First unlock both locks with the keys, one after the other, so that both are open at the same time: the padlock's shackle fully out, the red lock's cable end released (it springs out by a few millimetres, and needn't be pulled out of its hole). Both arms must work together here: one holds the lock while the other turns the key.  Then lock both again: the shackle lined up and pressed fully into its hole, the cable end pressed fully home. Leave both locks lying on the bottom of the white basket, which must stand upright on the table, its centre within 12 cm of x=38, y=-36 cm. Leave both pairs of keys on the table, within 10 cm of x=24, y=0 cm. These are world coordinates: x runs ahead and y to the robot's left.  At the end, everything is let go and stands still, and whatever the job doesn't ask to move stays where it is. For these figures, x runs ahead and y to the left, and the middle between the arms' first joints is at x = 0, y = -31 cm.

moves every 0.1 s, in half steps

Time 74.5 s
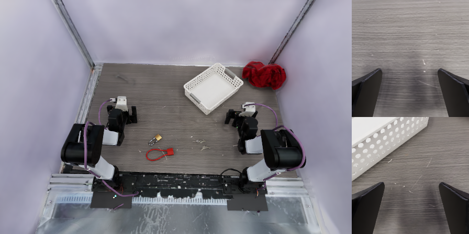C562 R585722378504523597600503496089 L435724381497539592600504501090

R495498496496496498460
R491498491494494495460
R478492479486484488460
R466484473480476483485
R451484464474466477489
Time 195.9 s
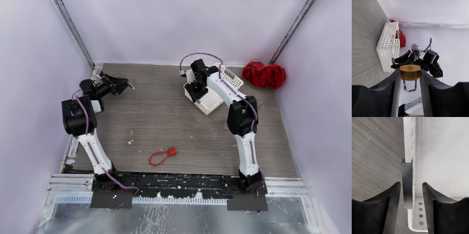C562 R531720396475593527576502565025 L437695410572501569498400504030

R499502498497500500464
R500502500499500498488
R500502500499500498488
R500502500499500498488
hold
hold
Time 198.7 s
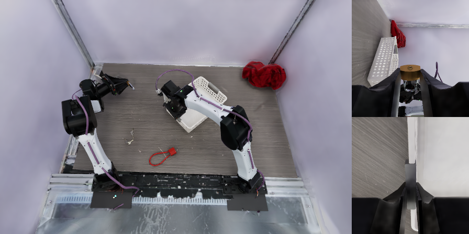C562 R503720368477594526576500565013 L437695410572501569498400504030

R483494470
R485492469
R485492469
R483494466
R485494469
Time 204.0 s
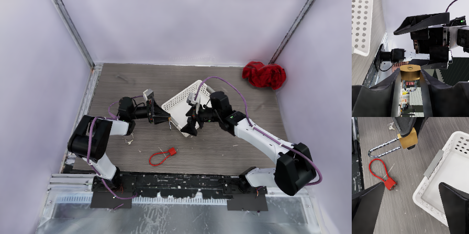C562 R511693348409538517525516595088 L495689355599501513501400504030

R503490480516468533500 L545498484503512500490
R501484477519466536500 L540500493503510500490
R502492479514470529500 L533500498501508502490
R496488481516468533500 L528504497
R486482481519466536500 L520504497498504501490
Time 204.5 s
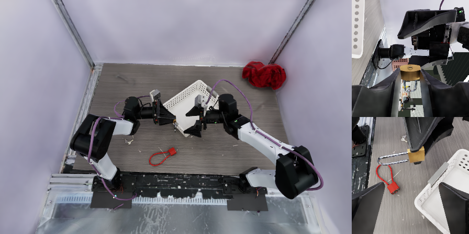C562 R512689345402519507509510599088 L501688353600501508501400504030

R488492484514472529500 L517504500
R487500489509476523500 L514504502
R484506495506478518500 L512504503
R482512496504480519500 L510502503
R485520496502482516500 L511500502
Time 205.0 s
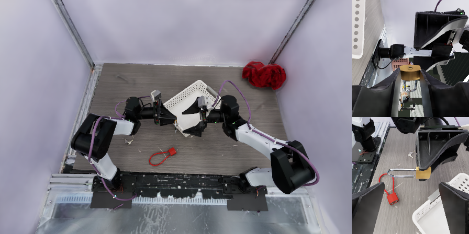C562 R509685344400503496496502600088 L501688353600502507501400504030

R488520494499484513500 L511500502
R489514495501486512500 L508500501
R492516496499490508500 L506502501
R496526498495492504500
R499532498493496498500
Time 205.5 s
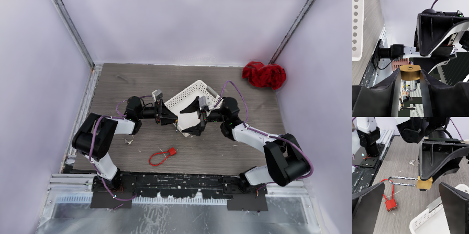C562 R507682343400496491491497600088 L503688353600501507501400504030

R499534498492496496500
R500536500491498494500
R500536500491498494500
R500534500492498496500
R500528500493498498500
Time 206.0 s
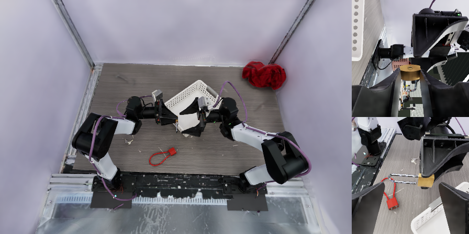C562 R507685343401497490490501600088 L503688353600502507501400504030

R500516500
hold
R500494500
R500494500
hold
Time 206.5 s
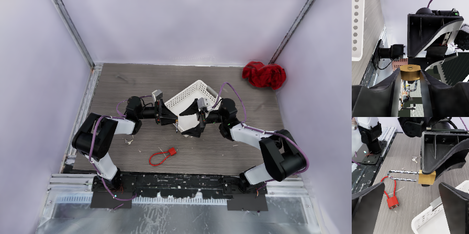C562 R507687343401497489489501599088 L503688353600502507501400504030

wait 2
R500500500
R500500503
R497500502
R492500503
R488500501
R487500502
R484500499
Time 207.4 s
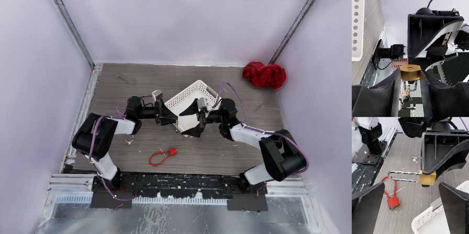C562 R507687343401497489489501599088 L503688353600502507501400504030

R484500495
R484500492
R487500492
R488500497500506500500
R487500499500508500500
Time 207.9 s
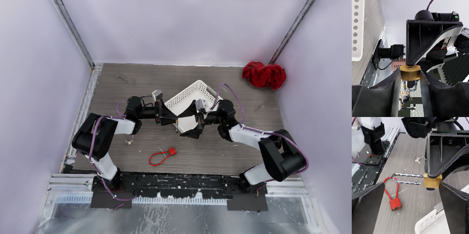C562 R505687341401497488488502599088 L503688353600502507501400504030

R487496502502512499500
R486494501502514499500
R488494501503514500500
R488496501502514499500
R490498503502514499500
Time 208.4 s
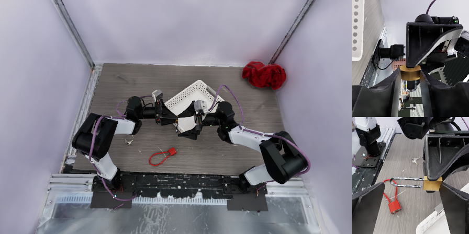C562 R504687341400497493493502600088 L503688353600502507501400504030

R488498504502514499500
R491498504502514499500
R492498506500512500500
R495498506502510499500
R496496505502508499500
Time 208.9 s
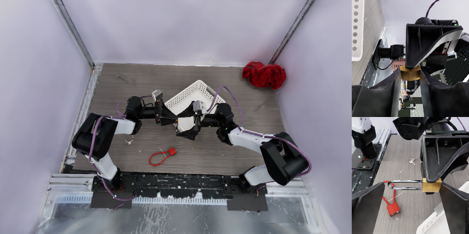C562 R503687342400497498498502600089 L503688353600502507501400504030

R497496502503506500500
R496496501
R496496501
R497494500
R498494501
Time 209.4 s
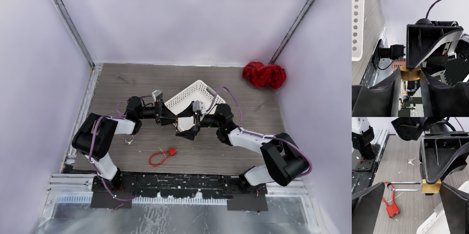C562 R502687342400497499499501600089 L503688353600502507501400504030

hold
hold
R500506500
R500504500
R500504500
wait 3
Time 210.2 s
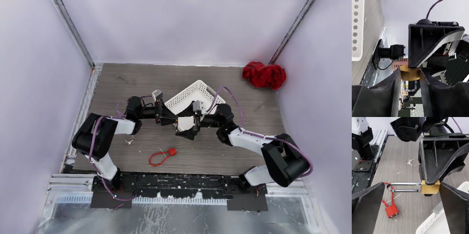C562 R502686342400497500500501600089 L503688353600502507501400504030

R500502500499498498467
R499502498499498498467
R499502498497498500476
R499502496497496500484 L498500504
R499502496497496500484 L498500504
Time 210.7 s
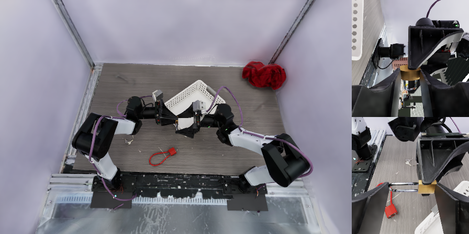C562 R502687343400497502502500600073 L503688353600502506501400504030

R499502496497496500484 L498500504
R499502496
R499502496
R499502496
R499502496
R499502496
R499502496
R499500496
R499500496
R499500496
R499500496
R499500496
R499500496
R499500496
R499500496500498500514
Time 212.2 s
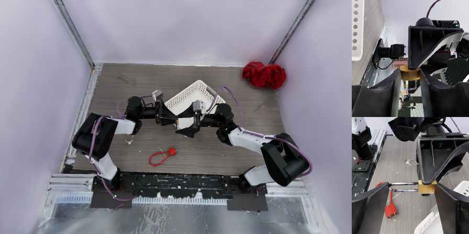C562 R502687343400497501501500600073 L503689353600502506502400504030

R499500496499498498513
R499500496500498500511
R499496506
R499496506503506500500
R499496506503506500500
R505496506503506500500
R512496506503506500500
R529496506
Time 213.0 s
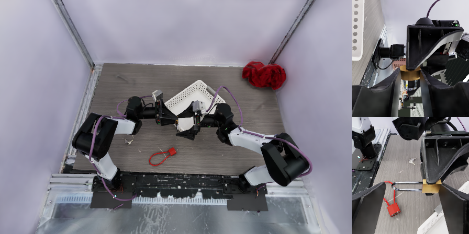C562 R502687341400498498498502600085 L503689353600502506502400504030

R546498506
R561498505506504498500
R568498502509504496500
R562496504517506490500 L500502503502502503490
R556500506524508482500 L501504504505502506490
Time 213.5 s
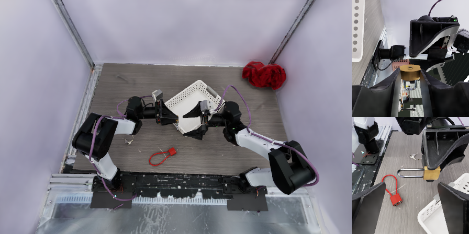C562 R511686340400501497497501600085 L503689353600502507502400504030

R553506508530508473500 L505510516509504516490
R551508515535510467500 L507516527515504524490
R550504521542510462500 L509520536519504533490
R551510520543512457500 L507526537522504541490
R554516523545514453460 L505532534522504548490
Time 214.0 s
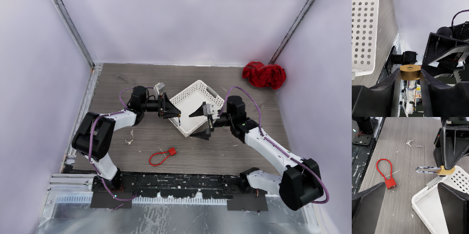C562 R517684339401515497495486599085 L506689361599512509513401494030

R559518526547516449460 L504540529520504552490
R560514528548514448460 L502546523521506556490
R560510528548514448478 L501552519520506557490
R561506530550514446482 L505560516516508560490
R562504527550512446493 L503568515515508561490
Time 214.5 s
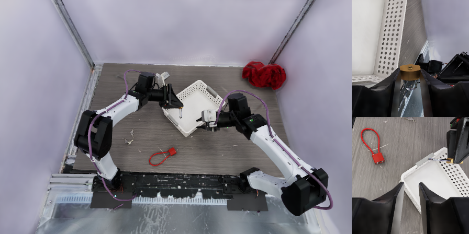C562 R524685342408539507493466594025 L508689372591537517540412476030

R559500526553510447500 L502566516515508561490
R560496528553510447500 L500560517517508561490
R561492530553510447500 L497550517519508560490
R562488534554512446500 L497546517519508560490
R563484536556512447500 L495542514518508559490
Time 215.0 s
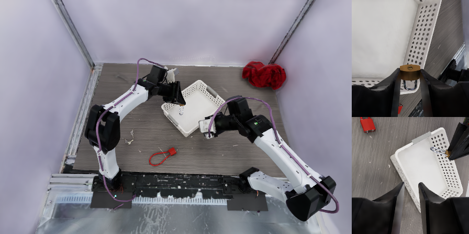C562 R532686342423561521481447583025 L511694381573564525568437463030

R564482537556512447500 L494540512518508559490
R565478539556512447500 L493538510519508560490
R567474541557512449500 L491534511521506559490
R564470540555512450500 L491532511521506559490
R564468540555512453500 L488530514521506559490
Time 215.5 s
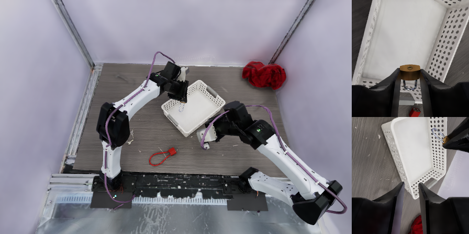C562 R540685344441572537465436568025 L513697386550578537583468455030

R556472536545512460500 L488532514520504557490
R550476535538512467500 L486536515518504556490
R540482531530512476500 L485556506512504548490
R532484526523510484500 L486572501508504539490
R524486522519510489500 L484582495502504526490
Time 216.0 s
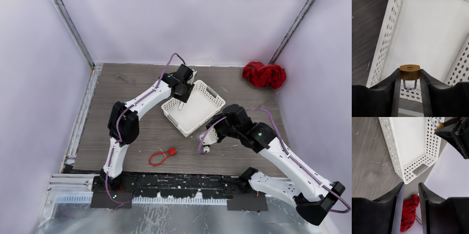C562 R544683346451573547457433561025 L514703390530584546588495452030

R522488521516508491500 L487586492500506517490
R520488520514508492500 L493582490498506511490
R519490519514508492500 L501572492499506506490
R517490517511506495500 L505558494500506503490
R512492513510506497500 L505548494500506503490
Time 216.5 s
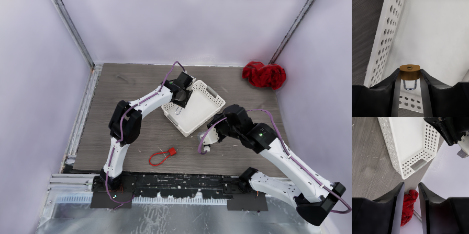C562 R546682347455573551456432559025 L512714390526585546588499453030

R505496511507504500500 L507544493498506504490
R501500509 L505542489498506504490
R500500507 L502542486496506505490
R498500504 L500544483495506506490
L501542484496506505490
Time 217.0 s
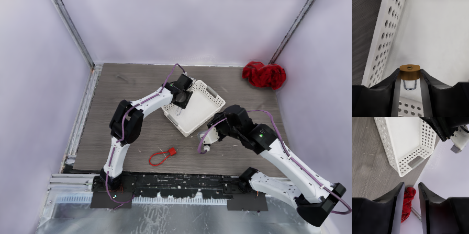C562 R546681348455571554457430557025 L513717391526584548588499453030

L501540484495508504490
R499504498 L500538483494508505490
R499504498 L501530484494508505490
R499504498 L501526484494506505490
L500524483494506505490
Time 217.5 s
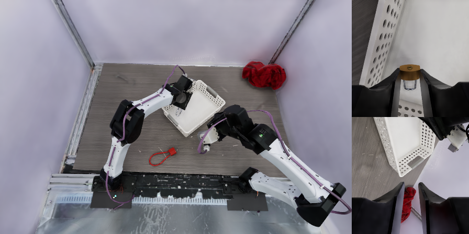C562 R546681348455571554457430557025 L513719390526584548588499453030

L501524484495506504490
L501522484495506504490
L501518484495506504490
L503510488497504502490
L504504492
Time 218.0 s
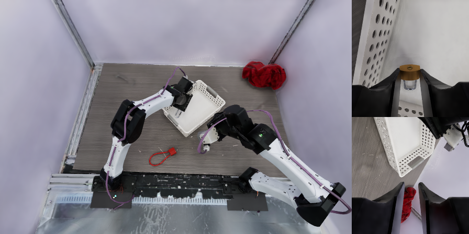C562 R546681348455571554457430557025 L513722389525585546587501451030

L501500494
hold
hold
hold
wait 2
L498498501500500500514
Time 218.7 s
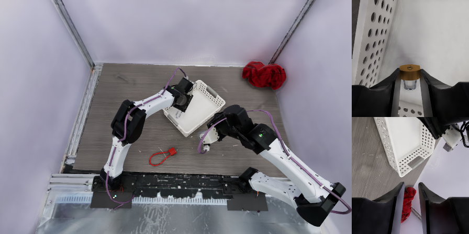C562 R546681348455571554457430557025 L513722389525585545587501450030

L498498501500500500514
L498498501500500500513
hold
hold
hold
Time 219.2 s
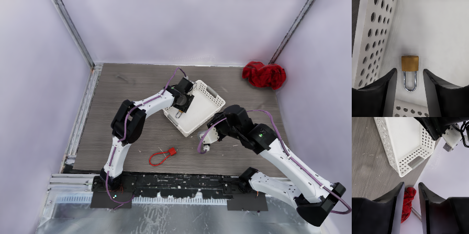C562 R546681348455571554457430557025 L513722389526585545587501450042

hold
L498490501
L498482501
L495450496
L493418493
L487388475502502499509
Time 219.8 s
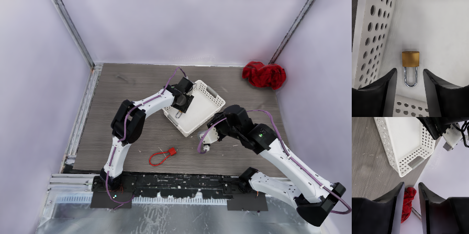C562 R546681348455571554457430557025 L512720387524587543587501450043

L484364457503506498509
L479380431503512498507
L482406414503518498500
L483446401500522500500
L478482392494524505500
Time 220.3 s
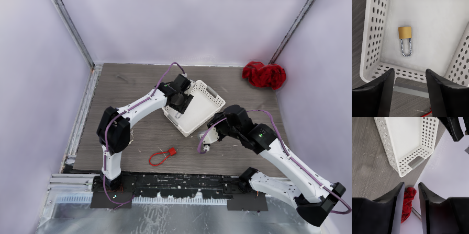C562 R546681348455571554457430557025 L508704375528586543582501443051

L479496396492524506500
L481494400494524505500
L487488425498518501500
L489484424500518500500
L487486421498518501500
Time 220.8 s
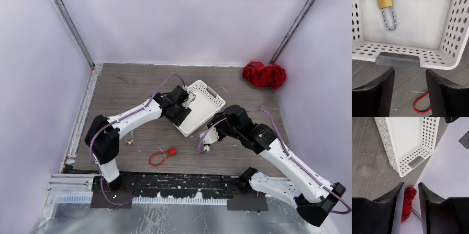C562 R546681348456572554457430557025 L505705359530589535575501434051

L483492409497522502500
L489488427498518501500
L487494425498518501500
L485500422497520502500
L480510408495522504500
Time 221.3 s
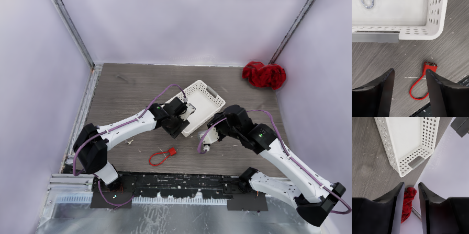C562 R546681348456572554457430557025 L502705344532590530566501425051

L487502431497518502500
L489514441498516501500
L489526451498514501500
L487540448497516502500
L497532455499516498500
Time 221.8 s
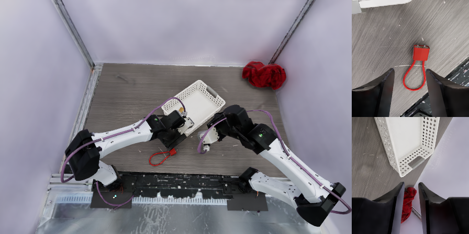C562 R546681348456572554457430557025 L498711332530592523558501418051

L507514473501512494500
L511510482502510493500
L512508486502508493500
L508512487504508495500
L508510487502508496500
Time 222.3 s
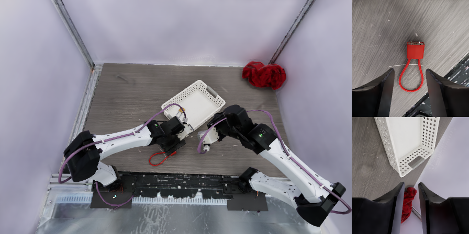C562 R546681348456572554457430557025 L497715328531593521554501416051

L509506489502506493500
L509506489502506493500
L508508487501506494500
L509504491502506496500
L511498495502504493500
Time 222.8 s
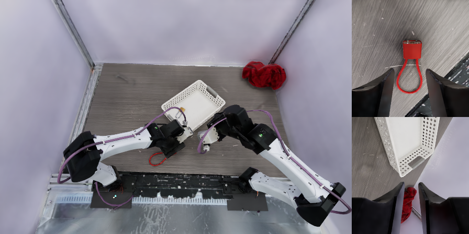C562 R546681348456572554457430557025 L497717326532593520551501414051

L510496497504504495500
L508496497
L508494497
L506494498
L506494498
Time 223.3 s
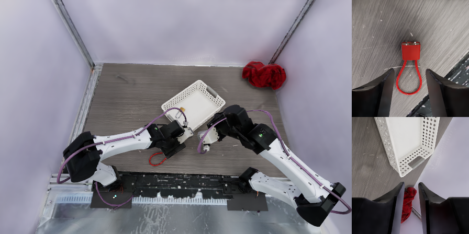C562 R546681348456572554457430557025 L498717326533592520550501414051

L504496499
hold
hold
hold
hold
L508516504
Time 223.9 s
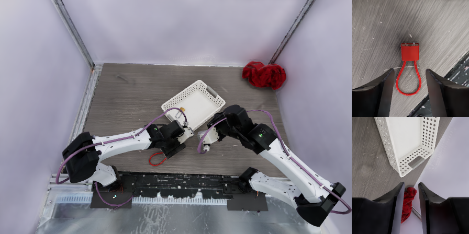C562 R546681348456572554457430557025 L498717326534592521550501413051

L517532510499500498500
L521544512
L521550512
L517538510
L513530508
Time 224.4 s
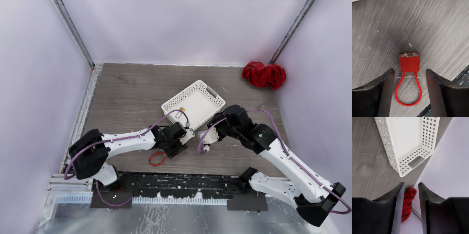C562 R546681348456572554457430557025 L501722327535591521550500413051

L507528507
L502526503
L501530502
L501528502
L500526503
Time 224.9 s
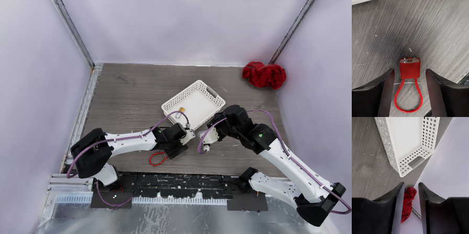C562 R546681348456572554457430557025 L502725327536591521550500413051

L498526501
L498524501
L498524501
L497524500496500505500
L497520500
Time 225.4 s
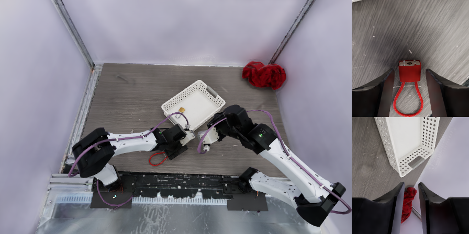C562 R546681348456572554457430557025 L502728327536591521550500413051

L498516501
L498512501
L498510501
L498510501
L500504503
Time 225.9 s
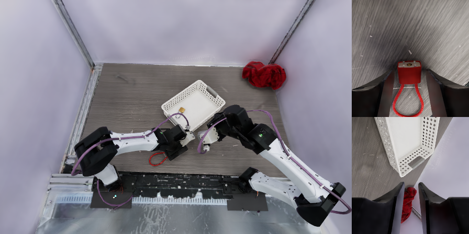C562 R546681348456572554457430557025 L501729327534592520549500413051

hold
hold
L501500502500500500460
L501500502500500500460
L501500502500500500460
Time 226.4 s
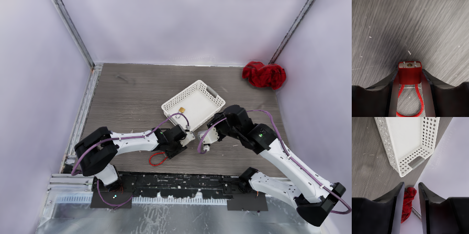C562 R546681348456572554457430557025 L501729327535592519549500413034

L501500502500498500467
L501500502500498500467
L501500502500498500467
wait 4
L500494500
L500486500
L500466503
L500448503498496497490
L501430509492488489490
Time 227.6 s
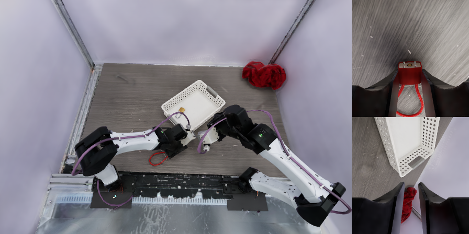C562 R546681348456572554457430557025 L502728327534592519549500413034

L501418512486482481490
L499412516478474474490
L502408516474470467490
L507412512471470464490
L506414508467470462490
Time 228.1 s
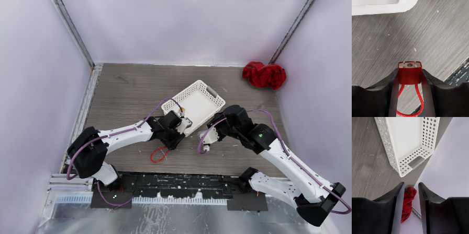C562 R546681348456572554457430557025 L501717333543589514562482424034

L510416510468470459490
L512416513468470459490
R486504495500496500500 L515420524468470456490
R473506490500492500500 L517424530468470456490
R448512479500486500500 L517430530472472458490
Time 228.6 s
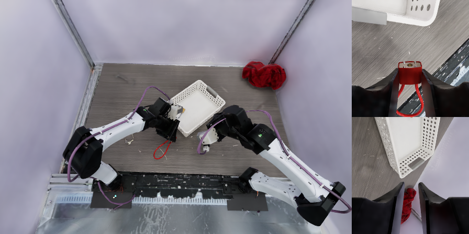C562 R546681348455572553456430557025 L500710339555583510571459443034

R426516473500480500500 L521434529475476462490
R419516470501480502500 L524440527479480464490
R418512476502482503500 L526444528481484464490
R416510477505482504500 L523448528484484467490
R414508476506482505500 L523448528486486468490
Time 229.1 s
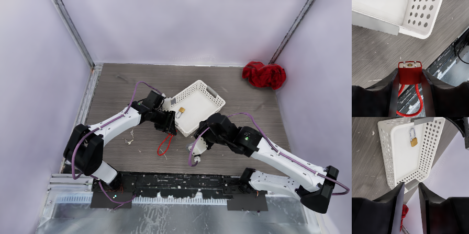C562 R531686341448574543445433550025 L500706345565576508572442462034

R433504482506488505500 L521450522492490471490
R432504485505488506500 L520452517494492475490
R429504485505486506500 L518454514496494478490
R423508482505482506500 L517458513497496480490
R432502485505484506500 L515460514499498481490
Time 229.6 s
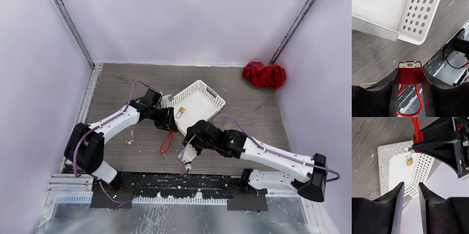C562 R516691335444575535438434543025 L501704348570571508570434472034

R441500494506486508500 L514462509501500484490
R450498499506486508500 L513462508504502485490
R451500501506484508500 L512462506504502485490
R453502497506482508500 L512462506505502486490
R456502495505482506500 L511466505505502486490
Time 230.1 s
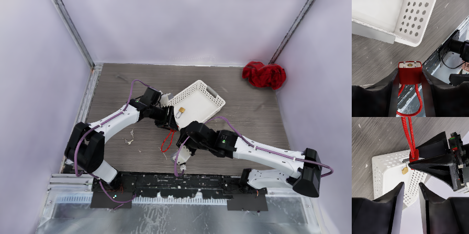C562 R510693336441574533437433539025 L502702349572568508568431473034

R463502493505484506500 L507474502504502492490
R470498492502486506500 L503482500504500495490
R473500493502486506500 L500486500
R472502496502486506500 L499490498
R472506498502486503500 L499494498
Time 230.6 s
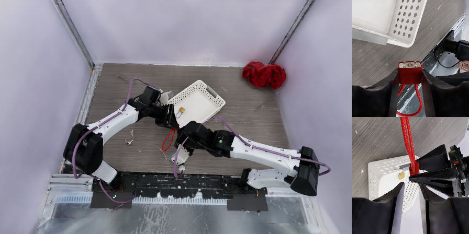C562 R506695336439573530436432535025 L502699349575566509565430472034

R477506499502488503500 L498500501
R483500500502490503500 L498506501
R487496499502492506500 L498506501
R489494498502494506500 L500506500
R489494498501494504500 L500506500
